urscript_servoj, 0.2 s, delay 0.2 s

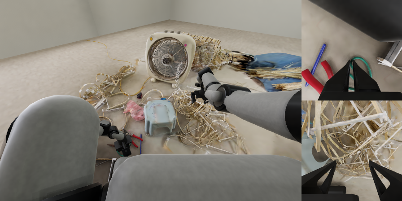R joints -42 -5 21 -39 -47 72 -43, 592 -285 186, 8 0 -100, 3 -100 0, 89. L joints -13 47 -42 -79 -53 -47 -57, 310 216 17, -32 -18 -93, -48 88 0, 7. Torso joints 23. Base. Camera 65 60 746, 70 0 -72, 0 -100 0
servoj([-0.7402, -0.0893, 0.3663, -0.6892, -0.8278, 1.2608, -0.7425]) # right
rq_move(3) # right
servoj([-0.2255, 0.8160, -0.7308, -1.3793, -0.9312, -0.8131, -0.9981]) # left
rq_move(234) # left
set_torso([0.023])
set_base([0.000, 0.000, 0.0000])

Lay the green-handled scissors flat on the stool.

servoj([-0.2363, 0.8736, -0.7852, -1.4829, -0.8421, -0.7446, -1.0298]) # left
rq_move(255) # left
set_base([0.000, 0.000, -0.0004])
